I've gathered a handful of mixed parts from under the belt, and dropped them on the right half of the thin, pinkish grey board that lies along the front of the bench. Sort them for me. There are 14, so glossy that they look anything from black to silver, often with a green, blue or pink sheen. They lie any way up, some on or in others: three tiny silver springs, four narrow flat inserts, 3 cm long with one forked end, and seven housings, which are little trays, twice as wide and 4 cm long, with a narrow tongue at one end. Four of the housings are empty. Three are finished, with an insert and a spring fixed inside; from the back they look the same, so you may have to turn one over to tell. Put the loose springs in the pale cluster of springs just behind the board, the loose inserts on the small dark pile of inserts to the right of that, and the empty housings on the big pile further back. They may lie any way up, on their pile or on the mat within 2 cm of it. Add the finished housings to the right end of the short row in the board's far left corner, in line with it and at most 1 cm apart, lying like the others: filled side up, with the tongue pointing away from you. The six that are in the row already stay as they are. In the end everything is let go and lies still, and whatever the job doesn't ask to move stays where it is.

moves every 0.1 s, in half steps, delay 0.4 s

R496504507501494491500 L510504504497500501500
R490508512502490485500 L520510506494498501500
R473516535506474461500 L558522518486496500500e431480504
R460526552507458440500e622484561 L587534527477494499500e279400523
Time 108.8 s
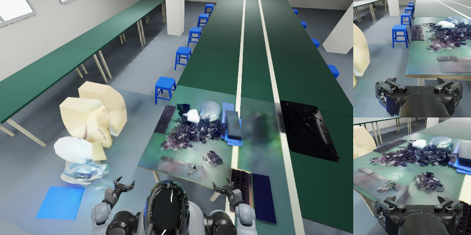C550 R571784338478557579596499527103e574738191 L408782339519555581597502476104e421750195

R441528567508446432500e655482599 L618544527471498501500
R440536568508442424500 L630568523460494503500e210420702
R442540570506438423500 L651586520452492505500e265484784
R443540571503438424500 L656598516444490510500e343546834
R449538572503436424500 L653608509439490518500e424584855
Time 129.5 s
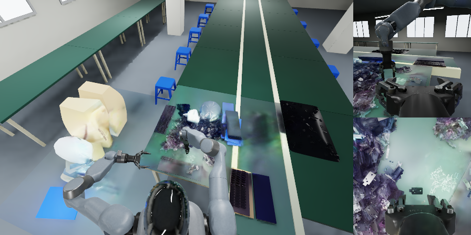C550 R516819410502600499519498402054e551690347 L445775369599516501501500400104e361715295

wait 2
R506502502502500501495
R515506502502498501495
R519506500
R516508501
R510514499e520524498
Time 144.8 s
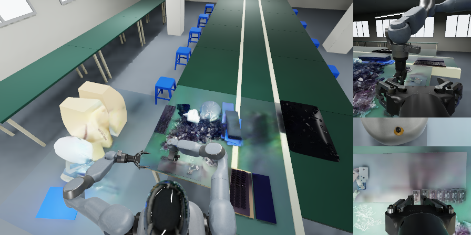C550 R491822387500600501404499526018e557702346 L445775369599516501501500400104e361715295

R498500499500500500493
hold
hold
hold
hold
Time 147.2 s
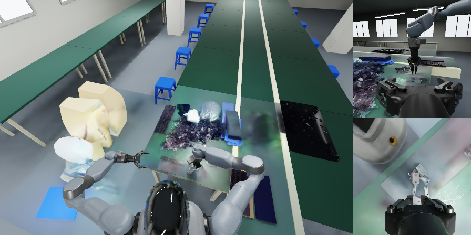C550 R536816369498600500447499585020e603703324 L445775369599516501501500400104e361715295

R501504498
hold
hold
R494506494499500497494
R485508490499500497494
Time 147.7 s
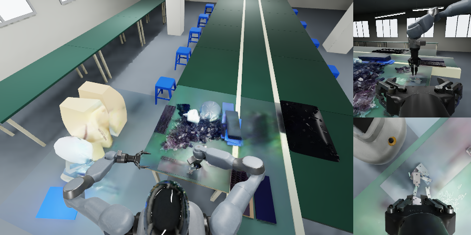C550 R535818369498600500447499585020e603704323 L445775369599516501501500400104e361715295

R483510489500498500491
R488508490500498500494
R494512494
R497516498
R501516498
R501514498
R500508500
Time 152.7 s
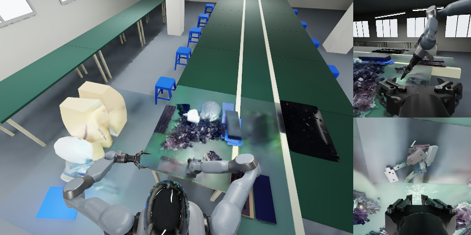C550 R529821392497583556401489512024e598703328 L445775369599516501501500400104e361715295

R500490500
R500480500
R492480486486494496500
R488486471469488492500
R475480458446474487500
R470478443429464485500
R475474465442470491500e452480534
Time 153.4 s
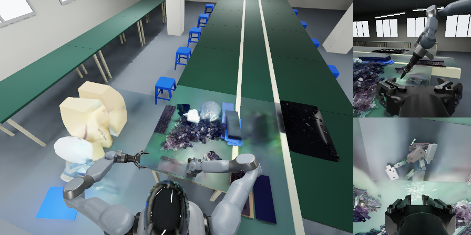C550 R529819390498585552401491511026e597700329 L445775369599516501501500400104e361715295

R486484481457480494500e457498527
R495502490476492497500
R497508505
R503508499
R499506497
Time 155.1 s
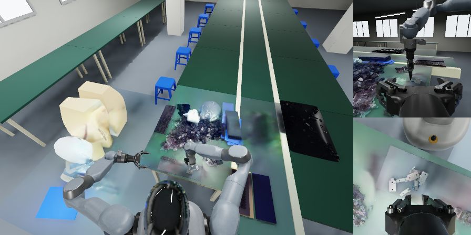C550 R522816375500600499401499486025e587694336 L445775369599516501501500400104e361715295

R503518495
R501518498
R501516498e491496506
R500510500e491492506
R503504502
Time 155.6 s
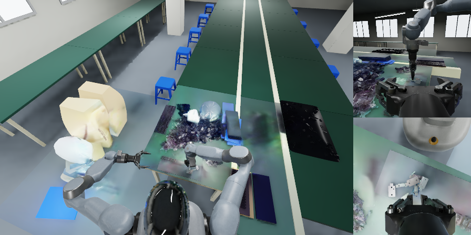C550 R523819372499600499401499486020e588694335 L445775369599516501501500400104e361715295

R503502502
R503502502
R503502502
R503502502
R503502502
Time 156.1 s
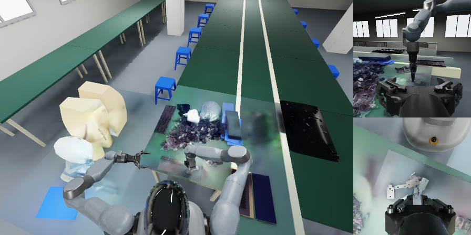C550 R522821372499600499401499486019e587694336 L445775369599516501501500400104e361715295

R503502502
R503502502
R503502502
R503502502
R503502502
R503502502
R503502502
R503502502
R503502502500500500494
R503502502500500500494
R502502501500500500490
R500502500500500500492
R500502500500500500493
R501502498500500500495
R501502498500500500495
R500502500500500500495
R500502500500500500504
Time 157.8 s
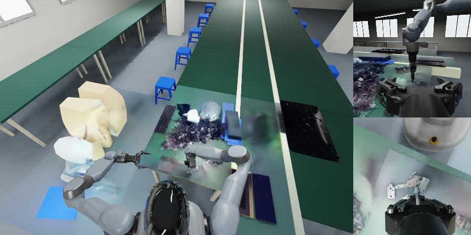C550 R523821372499600499401499486007e587694336 L445775369599516501501500400104e361715295

hold
R501488498
R501476498
R514466509503502499500
R524464518504504498500
R556476538510512495500
R582488554515516491500
R608494561517522487500
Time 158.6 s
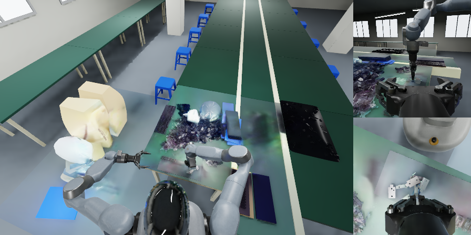C550 R523818372500600499401499486007e588693335 L445775369599516501501500400104e361715295

R611494568519522488500
R614494570521522490500
R612494569523522491500e541516469
R589494557519518493500e533520474
R569498541512514496500
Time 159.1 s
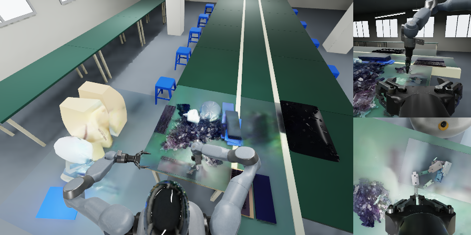C550 R545815386508599512400508502007e596690330 L445775369599516501501500400104e361715295

R533504526507508497500
R516510512
R499510502
R499504502
hold
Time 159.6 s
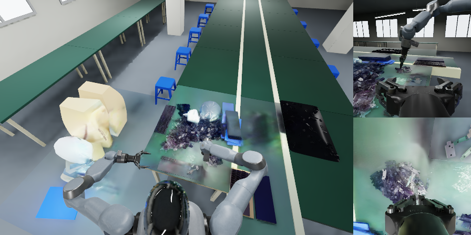C550 R566815398517596524402513517007e602692325 L445775369599516501501500400104e361715295

hold
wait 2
R499498502502500501531
R499498502502500501531
R500498500500500500523
R500498500500500500506
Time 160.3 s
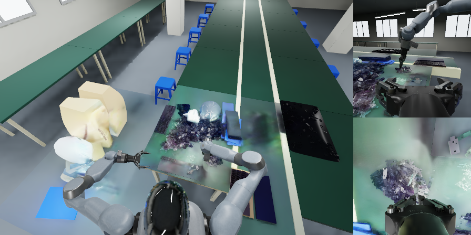C550 R566816398517596524402513517007e602693325 L445775369599516501501500400104e361715295

hold
hold
hold
R500490500
R500480500
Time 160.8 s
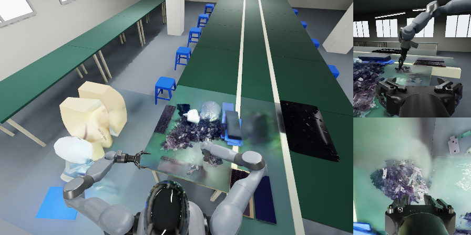C550 R565816399517595524402513517036e602693325 L445775369599516501501500400104e361715295

R484484488500508504500
R470492476497518508500
R441500448494536517500
R417504429492550523500
R402508412489556524500
R398508407486560522500e502546497
R399506410484558521500e498552499
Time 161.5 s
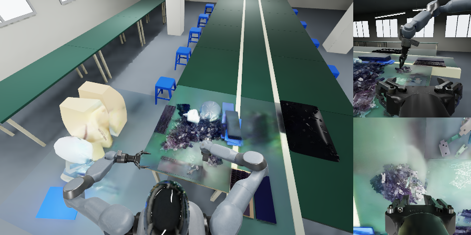C550 R560813393514597520406507532036e603694325 L445775369599516501501500400104e361715295

R399508412485556519500
R428506435488542511500
R447504452490526508500
R476506478495514504500
R489510491
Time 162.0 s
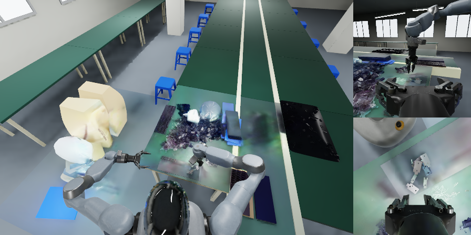C550 R537814373503600506433498574036e603701324 L445775369599516501501500400104e361715295

R498508499
R499506502
hold
hold
hold
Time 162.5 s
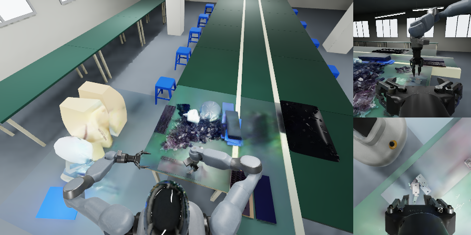C550 R529816365499600500446499584036e601705325 L445775369599516501501500400104e361715295

hold
R492504495500500500494
R484506488500500500494
R483508487500500500494
R486508489
R493512493
R498516496
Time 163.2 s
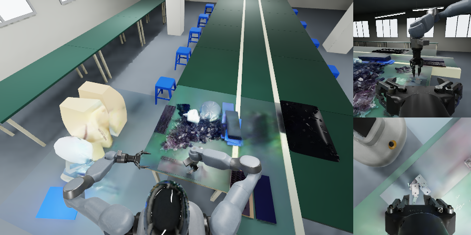C550 R527817364499600500447499585032e601706325 L445775369599516501501500400104e361715295

R501516498
R503514499
R501510498
R501506498
hold
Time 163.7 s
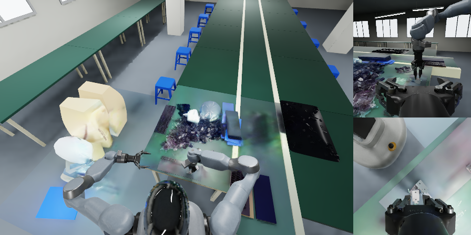C550 R525819363499600500447499585030e599708326 L445775369599516501501500400104e361715295

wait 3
R500502500500500500494 L510502499500500500494
R500502500500500500494 L520504498500500500494
R501502498500500500488 L557510496500502500488
R502502497500500500488 L588516496498502499488
R500488496499498502488 L614516492498502499488
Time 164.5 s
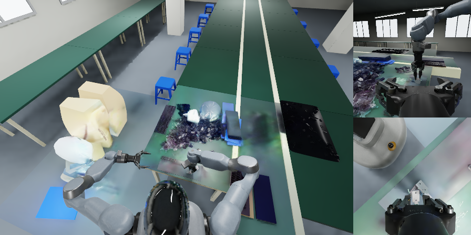C550 R525820363499600501447499585028e599708326 L446775370599516501501500400103e362715296

R498472499500498504491 L617520491500502500488e520538517
R481452507501488524491 L609516489498504499488e524544515
R465440514504476543495 L597512493499502497488
R456440517512466562495 L569510496500500500488
R443444516517460577495 L551506494500500500488
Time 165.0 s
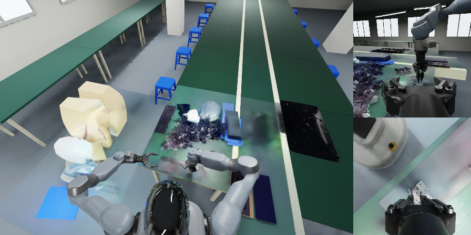C550 R525819362498600500446499584016e602708323 L467780370599517501501500400085e364719300

R446448511522462581504 L528506497500500500488
R446448518527464581500e530550438 L515504495498502499488
R450450516532470580500e513566454 L504504498498500499488
R451454521537476580500 L500504500500500500488
R454456516541482578500 L498502499500500500492
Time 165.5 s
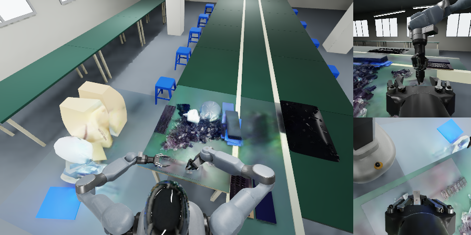C550 R511805364442581500435453560016e614709311 L483781369599516501501500400065e369725303

R445444515550480586500e438518579
R447438509553482593500e427558570
R446434499555484596500e410594564
R456442491548486585500e410596552
R466450483541488573500e415592541
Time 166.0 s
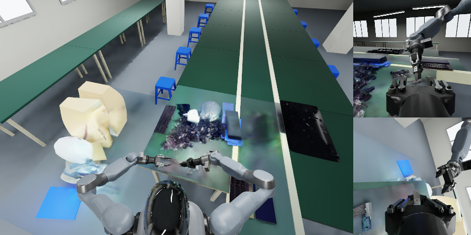C550 R499796368408539503464412532016e614716307 L484782369599515500501500400050e369725304

R481470485527494548500e439564525
R494494494512498522500e468532513
R503498507504500505500
R502496508
R500496504
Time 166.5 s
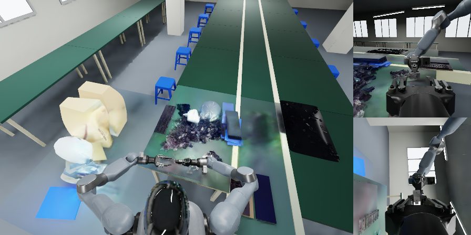C550 R489785370401487500513401501016e601728317 L484782369599515500500500400050e369725304

R500496504
R500496504
R501496503
R499496502
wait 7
L505502503506484499500
L510504506511470498500
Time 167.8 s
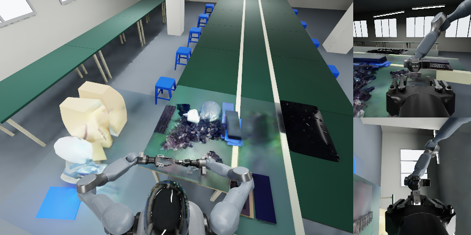C550 R489784370402482499518402498016e597732318 L484782369599515500500500400050e369725303

L521502492508478495500
L533498490504488493500
L527498498502494497500
L523500498
L516498501e506516499
L511498502e503516495
L506498499
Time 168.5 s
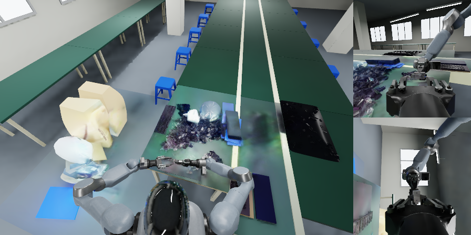C550 R489784370402482499518402498016e597732318 L487783370597512519518505402050e366726298

L506498499
hold
L503498499
L503496499
hold
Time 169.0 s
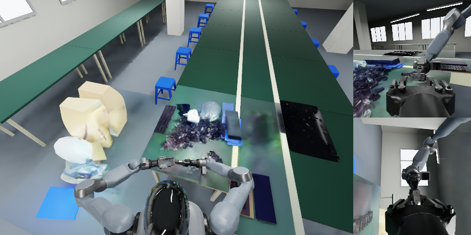C550 R489784370402482499518402498016e597732318 L489783371597512519518505402050e367728298

hold
L499500502500500500494
L499500502500500500494
L499500502500500500488
L499500502500500500488
L500500500500500500488
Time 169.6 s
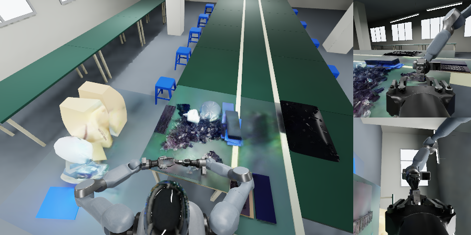C550 R489784370402482499518402498016e597732318 L490783370597512519518505402049e367728298

L499500502500500500488
L499500502500500500488
L499500502500500500494
L499500502500500500494
L499500502500500500494
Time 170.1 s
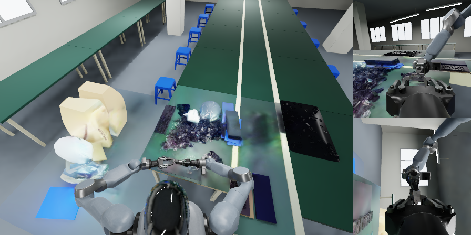C550 R489784370402482499518402498016e597732318 L490783370598512518518505402037e367728298

L499500502500500500504
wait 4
R500500500500500500514
R500500500500500500512
R500500500500500500508
L502500497
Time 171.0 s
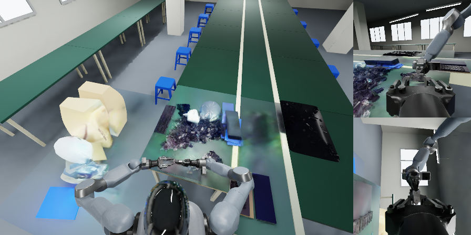C550 R489784370402482499518402498016e597732318 L490783370598512518518505402037e367728298

L502500497
L502500497
L502500497
R514504500 L502500497
R526506500
R555520507499504487500 L497500498
R576530511498506477500 L492500497
R584538525500510448500 L481512504503500518500
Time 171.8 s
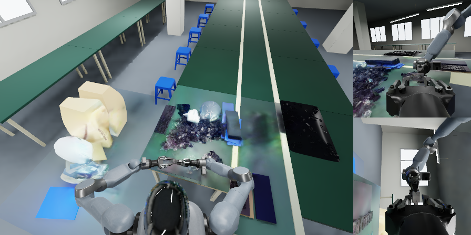C550 R489784369402481499519402498027e599730317 L489783371598512519518505402037e367728298

R572546532499514423500 L473524513504502538500
R572530539500522415500 L480540535506508568500
R568538531500524410500 L492558547509512591500e522470559
R572546532502528404500e537410464 L501552555509518598500e557478600
R582546538506534397500e517430487 L503556552503524599500
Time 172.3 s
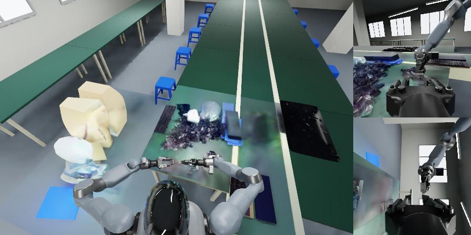C550 R508795376402519508481402499027e609719312 L486787371595526518516508402037e368725302

R588548537510540395500e495454516 L498560556499526599500
R593550536512544392500e467478552 L487564561496526599500
R583546529515540403500e441498581 L483550553495518575500
R569540525517536414500e421516599 L483532546497512553500
R539530513513524442500 L473530531499502528500
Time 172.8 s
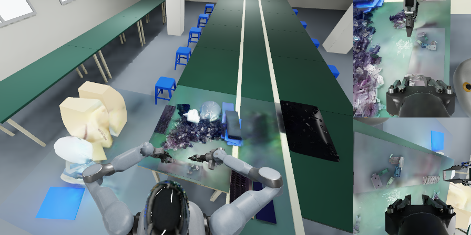C550 R524806385438574527425434508027e617702307 L485803381549587507489514402037e380717320

R526526507509516463500 L492524516501500510500
R523516508504510479500 L487518509
R511510502501504491500 L496512502
R511504502 L498504503
R506506499 L497502505
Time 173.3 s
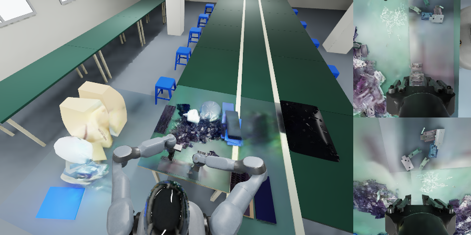C550 R542815393509588547405494530027e604702323 L485814389503600500471501404037e413708343

R504504498 L498502503
R504504498 L498502503
R504502498
R504502498
hold
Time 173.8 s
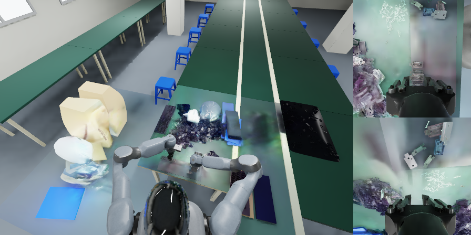C550 R544816394516586548405499533027e600703326 L484816390502600500471501404037e414709343

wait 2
L514500497501498498500
L529502492
L557504482499498497500
L577506476
L556508483498498496500
L526508493
L502510504
L504510500
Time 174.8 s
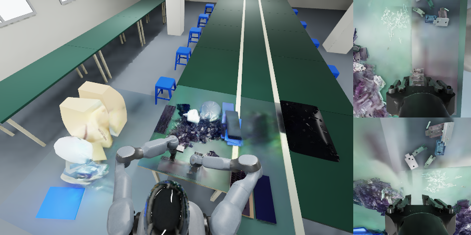C550 R544816394516586548406500533027e600703326 L493817387502600501473502404037e418711344

L503508499
L500504500
hold
Le505492503
Le505492503
